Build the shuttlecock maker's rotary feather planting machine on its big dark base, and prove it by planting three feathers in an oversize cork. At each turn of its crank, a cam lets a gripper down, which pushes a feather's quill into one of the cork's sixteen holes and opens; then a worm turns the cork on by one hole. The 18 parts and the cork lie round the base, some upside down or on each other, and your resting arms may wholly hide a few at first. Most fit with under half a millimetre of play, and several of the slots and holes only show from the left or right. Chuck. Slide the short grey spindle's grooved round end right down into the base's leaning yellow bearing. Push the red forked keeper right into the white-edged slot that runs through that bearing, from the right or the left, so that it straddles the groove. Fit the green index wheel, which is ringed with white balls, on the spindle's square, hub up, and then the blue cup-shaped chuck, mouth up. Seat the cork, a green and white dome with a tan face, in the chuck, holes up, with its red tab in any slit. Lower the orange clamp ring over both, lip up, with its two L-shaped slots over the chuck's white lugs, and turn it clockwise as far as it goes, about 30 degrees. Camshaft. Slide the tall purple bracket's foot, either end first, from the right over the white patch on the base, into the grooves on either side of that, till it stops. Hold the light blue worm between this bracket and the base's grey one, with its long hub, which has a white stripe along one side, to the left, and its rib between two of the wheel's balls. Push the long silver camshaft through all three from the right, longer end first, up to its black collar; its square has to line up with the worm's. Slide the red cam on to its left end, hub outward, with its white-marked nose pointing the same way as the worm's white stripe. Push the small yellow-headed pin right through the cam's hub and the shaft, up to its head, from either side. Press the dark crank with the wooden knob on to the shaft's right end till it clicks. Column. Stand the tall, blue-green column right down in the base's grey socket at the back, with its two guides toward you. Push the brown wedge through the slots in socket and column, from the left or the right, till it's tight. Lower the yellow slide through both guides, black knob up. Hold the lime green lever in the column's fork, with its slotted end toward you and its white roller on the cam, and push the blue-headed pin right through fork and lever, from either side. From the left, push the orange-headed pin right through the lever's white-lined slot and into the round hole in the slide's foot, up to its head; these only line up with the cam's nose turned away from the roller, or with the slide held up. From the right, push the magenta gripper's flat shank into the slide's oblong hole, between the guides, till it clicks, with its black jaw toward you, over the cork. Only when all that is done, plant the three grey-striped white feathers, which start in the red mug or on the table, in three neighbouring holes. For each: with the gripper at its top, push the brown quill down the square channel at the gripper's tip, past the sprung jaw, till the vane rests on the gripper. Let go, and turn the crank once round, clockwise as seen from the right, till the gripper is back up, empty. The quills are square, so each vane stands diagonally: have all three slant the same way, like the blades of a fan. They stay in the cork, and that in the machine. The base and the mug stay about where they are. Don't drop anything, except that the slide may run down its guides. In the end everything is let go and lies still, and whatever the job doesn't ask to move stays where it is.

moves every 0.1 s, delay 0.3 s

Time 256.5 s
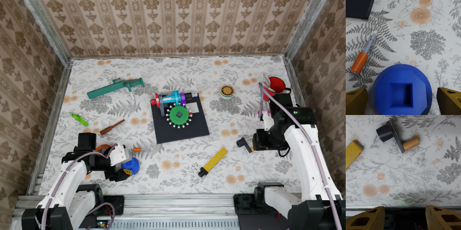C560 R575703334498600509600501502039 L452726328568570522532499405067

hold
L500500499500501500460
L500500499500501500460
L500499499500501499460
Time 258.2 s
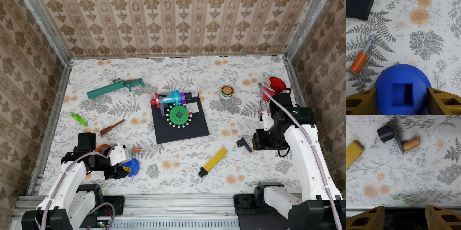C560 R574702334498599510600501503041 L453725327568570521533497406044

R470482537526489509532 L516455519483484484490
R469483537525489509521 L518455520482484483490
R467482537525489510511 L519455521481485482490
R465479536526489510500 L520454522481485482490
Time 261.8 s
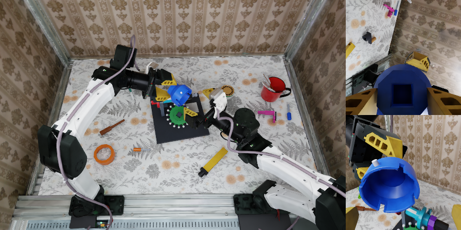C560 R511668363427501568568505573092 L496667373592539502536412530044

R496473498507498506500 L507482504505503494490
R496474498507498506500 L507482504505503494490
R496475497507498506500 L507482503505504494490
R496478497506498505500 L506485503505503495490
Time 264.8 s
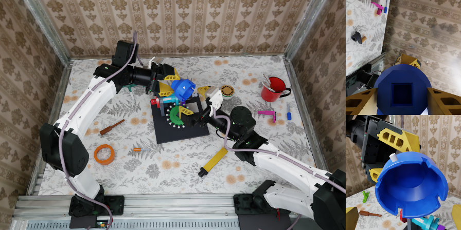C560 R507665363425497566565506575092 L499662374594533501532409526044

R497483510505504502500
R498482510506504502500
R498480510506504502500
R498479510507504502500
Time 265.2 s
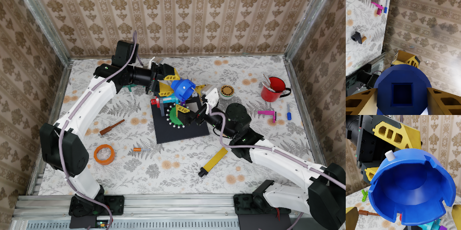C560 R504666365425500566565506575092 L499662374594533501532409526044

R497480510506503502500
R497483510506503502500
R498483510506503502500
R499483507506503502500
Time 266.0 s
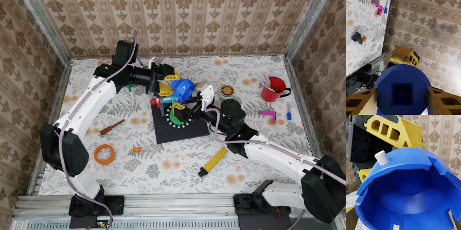C560 R502667368425502566566506575092 L499662375594533501532409526044

R502483504506503502500
R502489503504503501500
R501496502
hold
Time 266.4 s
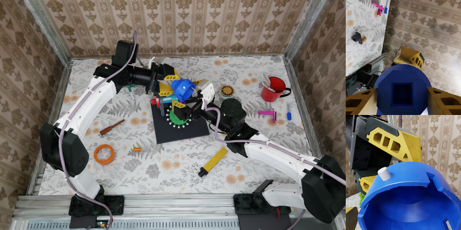C560 R502664369425498566566505575092 L499662375594533501532409526044

hold
hold
hold
hold
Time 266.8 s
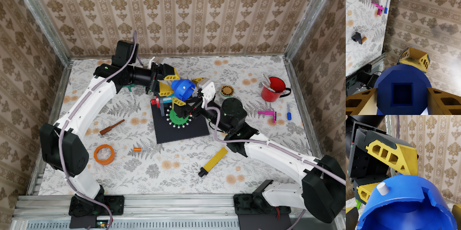C560 R502662370427496568568503573092 L499662375594533501532409526044

hold
R500501500500499500460
R500501500500499500460
R500501499500499500460
R500501499500499500460
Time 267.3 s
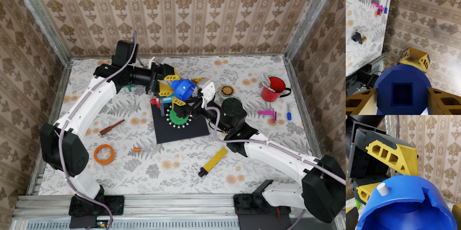C560 R502662370427496568568503573083 L499662375594533501532409526044

R500501500500500500460
R500501500500500500460
hold
hold
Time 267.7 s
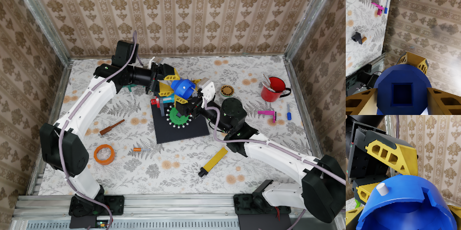C560 R502662370427496568568503573072 L499662375594533501532409526044

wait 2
L499499498500501500514
L499498497500501500508
L490496496499502500507
L481495495
L471494496500501502500
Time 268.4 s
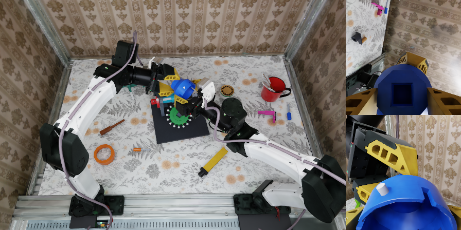C560 R502662370427496568568503573072 L499662375594533501532409526049

L464492498501499503500
R502498499 L458498496505496508500
R502497500 L454506492509493513500
R503504499495501500490 L455514487511493517500
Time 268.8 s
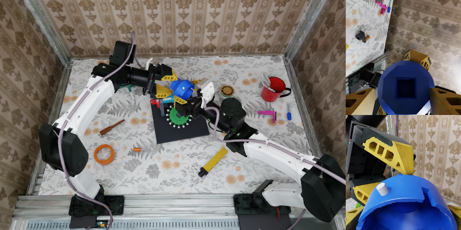C560 R502663370426497567567503574072 L495663374594535501534410527052

R505511498489502500490 L455522484512492521500
R505512498489502499490 L466522488507494517500
R505517499484503498490 L466528490505495519500
R503522500481503498490 L463531491505495520500
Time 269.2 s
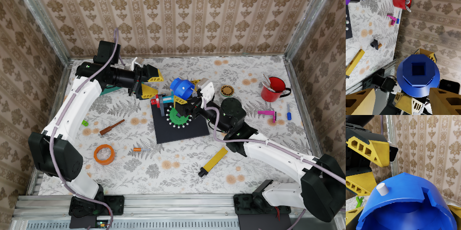C560 R502663370426497567567504574072 L483663373589544511541411521052

R502518500483503498490 L468527491504496517500
R501516500481504498490 L465526488504496519500
R499516500478505498490 L463526486505497520500
R499513500481504499490 L467524488503498518500
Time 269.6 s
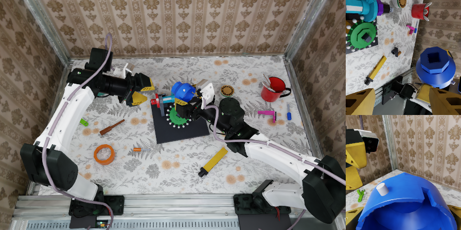C560 R502668370428507569569511572072 L475669370580557518554418517052

R500517500479505498490 L464526486503498520500
R500524500476506496490 L462528485503499521500
R500521500479505496490 L466525485501499518500
R499523499478506496490 L463525483501499520500
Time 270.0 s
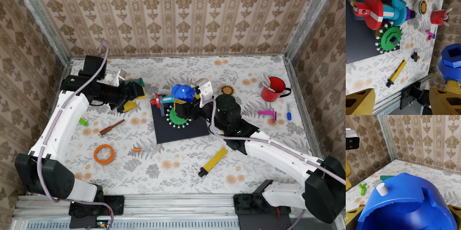C560 R502671370430518569571520567072 L467675367570567524566426514052

R501527498476507495490 L461525482501500522500
R500523497479507495490 L466523483500500519500
R502523497479508494490 L463523480499501521500
R503524496477509494490 L460525479498502522500
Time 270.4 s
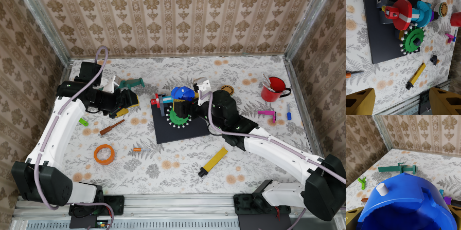C560 R502675371433531568574530560072 L458681363558576527577437512052

R503521497480508494490 L464522480497502519500
R505523495479509493490 L461522478496502521500
R506524492477510492490 L460522475496503523500
R505521493481509493490 L465519477496503520500
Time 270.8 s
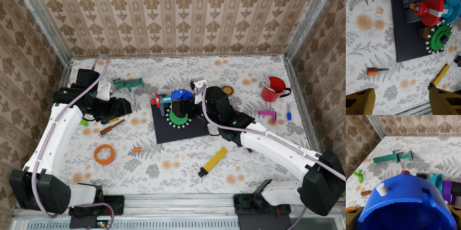C560 R501679371438544565579536550072 L450687359545585529587451510052

R507522492480510492490 L462519474495504521500
R509524491478512490490 L458519473494505523500
R508520492481510491490 L464517476493503519500
R509521490481512490490 L463516473492504519500
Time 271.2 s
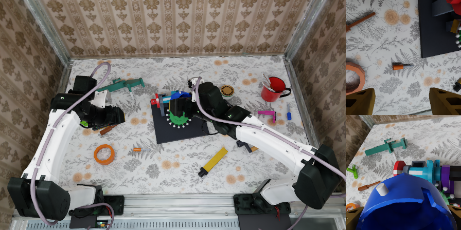C560 R501683371444556561583540539072 L442692354531591528594466507052

R512523488479513489490 L462516471492504520500
R512524488477515486490 L461518468490504520500
R514524488476517485490 L462518468490504520500
R516526486476518483490 L471512475491503515500
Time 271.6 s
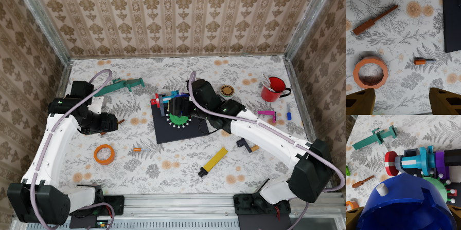C560 R501687370453567557588540526072 L434696350517595526598481504052

R518527484476518482490 L479508481492502511500
R518527484477519480490 L486503486494501507500
R519527485478519479490 L489503487494501505500
R516527489482517481490 L490503488494500504500
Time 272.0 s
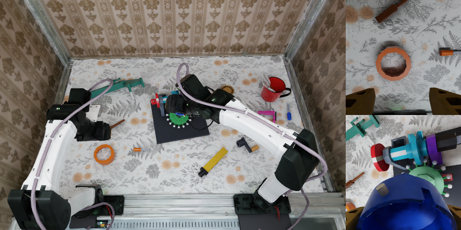C560 R500690371465580549593536507072 L427700345504598521600495501052

R515527492485514483490 L491503488494500504500
R514525493488511485490 L493502489495500503500
R513520493490508486490 L496502492496500502500
R513517493492506488490 L497501495
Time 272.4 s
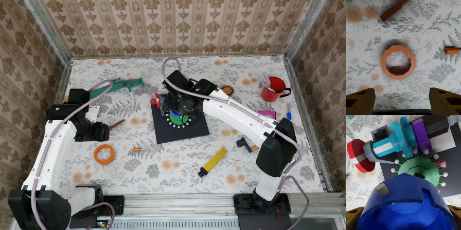C560 R499696371481590540596526489072 L425700344502598520600498500052

R514515492494504490490 L499501497
R515516492494503491490
R515517492495502491490
R514520493495502491490
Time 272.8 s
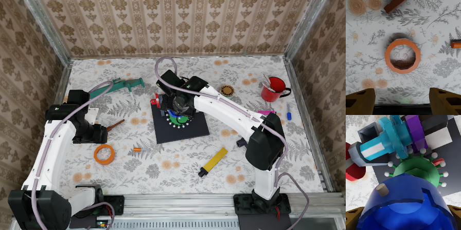C560 R498700373487592536596520483072 L424700342500599516600500500052

R514521494495501492490
R514520494495501491490
R514518493495502491490
R514516493495502492490
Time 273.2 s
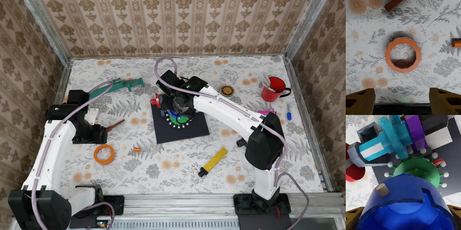C560 R498701373487592536596520482072 L424700341499599516600501500052

R514516493495502492490
R514516493495502492490
R514515493495501492490
R512512493495501493490
R510507494496501495490
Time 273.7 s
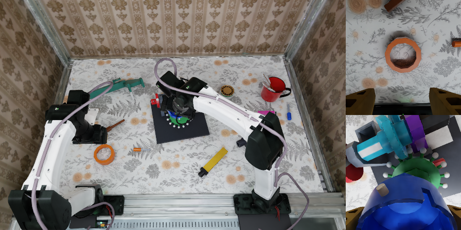C560 R498702373488593536596520482072 L424701341499599516600501500052

R507502495497501497490
R504500497
R502499498
hold
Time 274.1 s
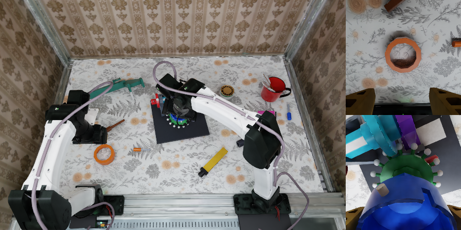C560 R501706372493594533597514481072 L424701341499599516600501500052

R499498501
R498498501
R498498501
R498498501
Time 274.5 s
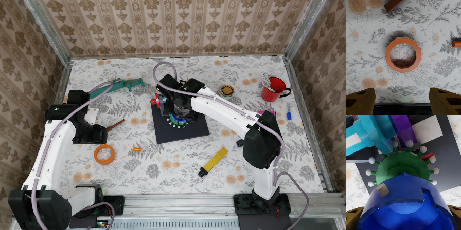C560 R501706371494595531597512481072 L424701341499599516600501500052

R498498501
R498498501
R498498501
R499498501
R499498501
R499498501
R499498501
R499498501
R499498501
R498498502501499501490
R498498503502499501490
R499498503
R499499502
R499499503
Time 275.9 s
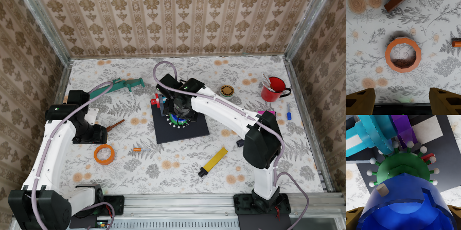C560 R501705371494595532597513481072 L424701341499599516600501500052

R499500503
R499502503
R499504503
R499503503
R499503503
R499503503
R499503503
R499503503
R500504503
R501504502
R502503501
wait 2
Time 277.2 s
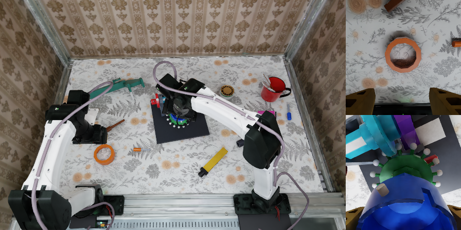C560 R501706372493594533597514481072 L424701341499599516600501500052

hold
hold
hold
R500501501500500500509
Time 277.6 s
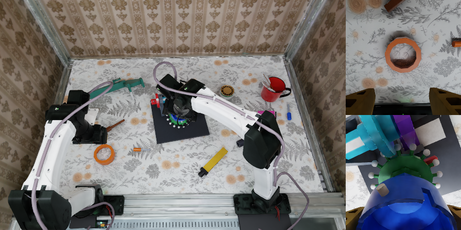C560 R501706372493594533597514481072 L424701341499599516600501500052

R500502502
R500504502
R500507502
R500510502
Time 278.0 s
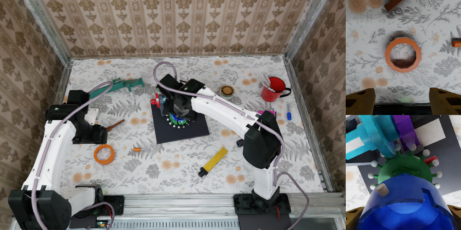C560 R501706372493594533597514481072 L424701341499599516600501500052

R500510503499500499500
R500509503
R499509502
R500510503
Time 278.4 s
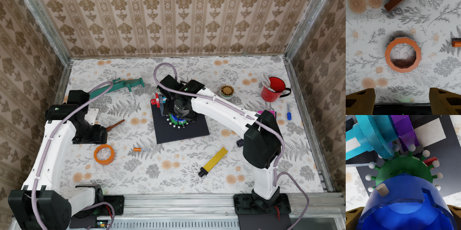C560 R501708373493594533597514482072 L424701341499599516600501500052

R501511502
R501512501498500498500
R502514501497501498500
R503516500497501497500
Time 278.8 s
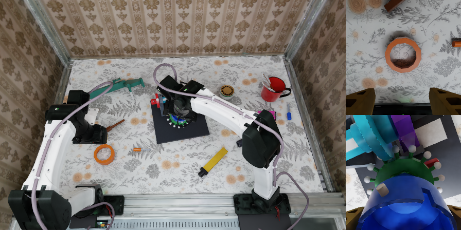C560 R501709373493594533597513482072 L424701341499599516600501500052

R503518500496501497500
R504521500496501496500
R504520500496501496500
R500500500500500500500
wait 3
R499500499
R497500497
R499500496499500499521
R500499495499500499521
R503492492498501499512
R505484488498501498500
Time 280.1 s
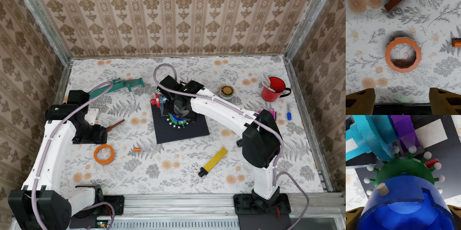C560 R501709373493594533597513482076 L424701341499599516600501500052

R507476484497500497500
R508467483497500497500
R513456485497498497495
R519451487495496497495
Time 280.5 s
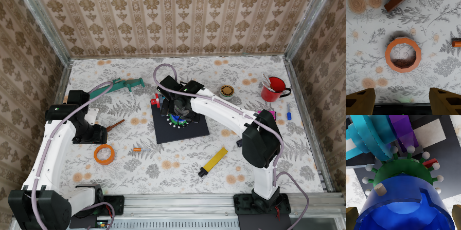C560 R502709373495594533598512482092 L424701341499599516600501500052

R528456497495494496495
R534463506494493496500
R537473511493493496500
R534485514492493497500
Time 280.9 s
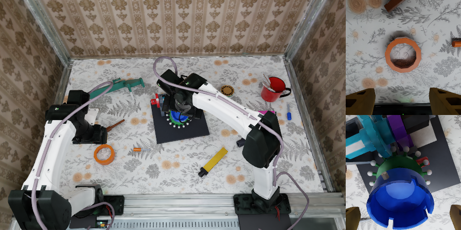C560 R504699372496595532598510483087 L424701341499599516600501500052

R528498515491492497500
R525509518490492497500
R523514520490492498500
R521514521491492500500
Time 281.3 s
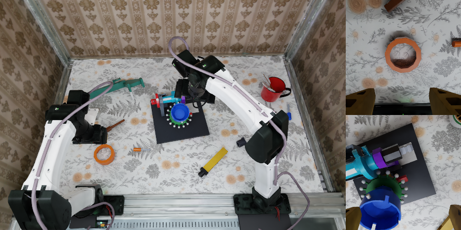C560 R516690381498595533599507485086 L424701341499599516600501500052

R520513521492492501500
R510509512494493502500
R510511511494493502500
R512514513494493503500
